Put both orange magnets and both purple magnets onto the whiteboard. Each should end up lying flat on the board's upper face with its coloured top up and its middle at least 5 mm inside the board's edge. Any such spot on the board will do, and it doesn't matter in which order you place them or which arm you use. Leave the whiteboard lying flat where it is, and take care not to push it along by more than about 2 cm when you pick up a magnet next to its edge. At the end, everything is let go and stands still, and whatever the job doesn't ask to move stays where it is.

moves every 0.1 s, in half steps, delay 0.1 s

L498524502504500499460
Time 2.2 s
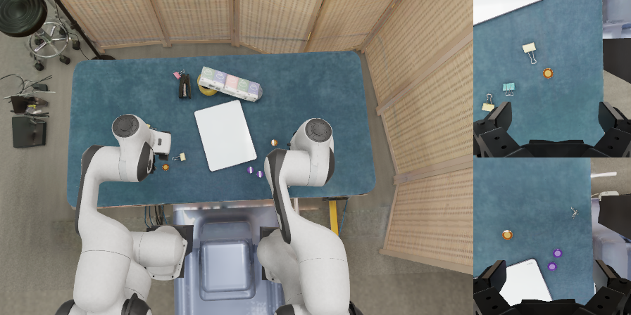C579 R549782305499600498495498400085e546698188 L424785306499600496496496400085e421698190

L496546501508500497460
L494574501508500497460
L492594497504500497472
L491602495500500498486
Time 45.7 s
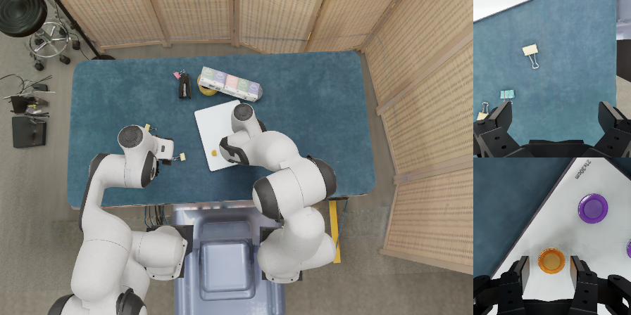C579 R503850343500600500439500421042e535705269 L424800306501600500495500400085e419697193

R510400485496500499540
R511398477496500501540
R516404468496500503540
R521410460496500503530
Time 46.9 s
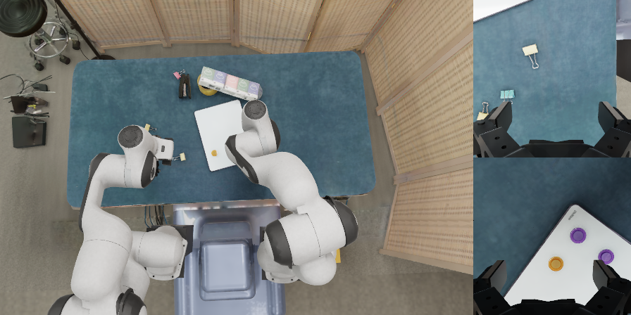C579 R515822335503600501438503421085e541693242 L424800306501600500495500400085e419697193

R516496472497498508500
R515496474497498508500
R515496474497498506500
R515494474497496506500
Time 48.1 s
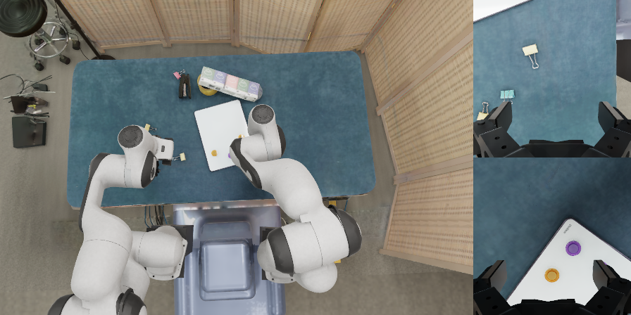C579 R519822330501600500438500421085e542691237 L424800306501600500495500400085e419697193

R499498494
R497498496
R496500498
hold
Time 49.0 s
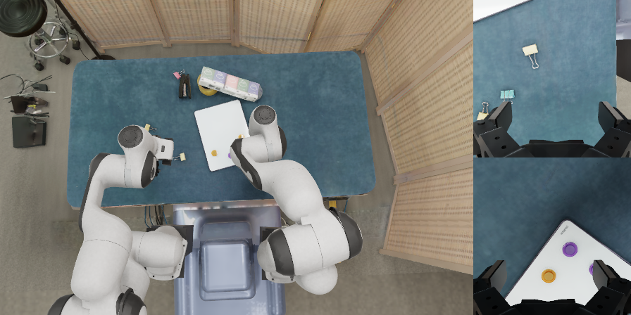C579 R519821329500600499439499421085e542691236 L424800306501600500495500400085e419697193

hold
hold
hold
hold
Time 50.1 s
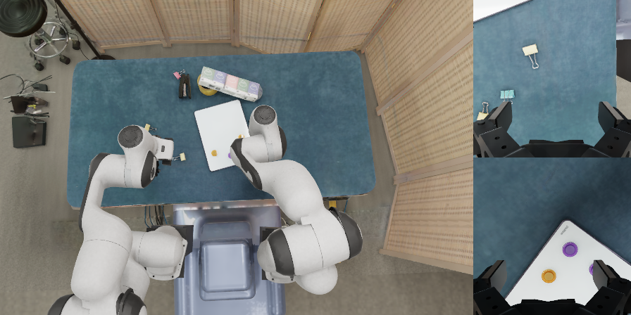C579 R519821329500600499439499421085e542691236 L424800306501600500495500400085e419697193

done
